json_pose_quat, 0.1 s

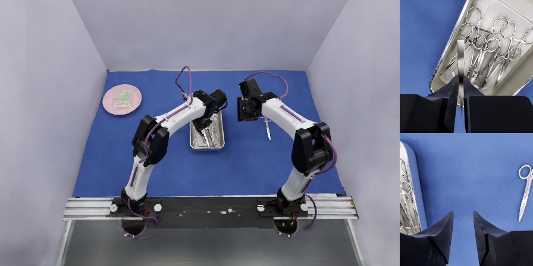R 382 -163 100, 48 4 -88, 5 -100 -1, 32. L 335 44 88, 33 23 -91, 51 -86 -3, 9. Camera -176 54 952, 49 -2 -87, 0 -100 2
{"right": {"position": [0.382, -0.163, 0.100], "rotation": [0.013, -0.968, -0.024, -0.248], "gripper": 0.032}, "left": {"position": [0.335, 0.044, 0.088], "rotation": [0.068, -0.945, -0.253, -0.195], "gripper": 0.009}}

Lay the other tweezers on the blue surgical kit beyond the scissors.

{"right": {"position": [0.376, -0.120, 0.100], "rotation": [0.003, -0.972, -0.021, -0.233]}, "left": {"position": [0.333, 0.074, 0.125], "rotation": [0.057, -0.950, -0.234, -0.198], "gripper": 0.000}}
